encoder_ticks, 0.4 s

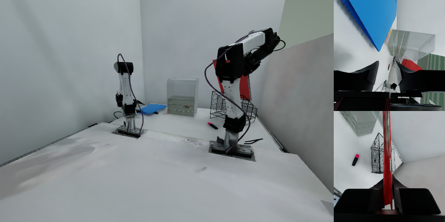R joints -42 68 90 -75 -54 -87, 270 -362 379, 77 42 -48, 63 -52 57, 11. L joints 56 92 23 18 67 -41, 270 379 91, 87 -39 -31, 29 -12 95, 50. Camera -700 -224 399, 89 34 -29, 36 -93 0
1575,2823,3073,1200,1431,1056,11,2689,3100,2312,2250,2814,1585,50

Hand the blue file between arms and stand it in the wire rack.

1574,2825,3086,1188,1403,1051,0,2689,3100,2312,2250,2815,1585,50
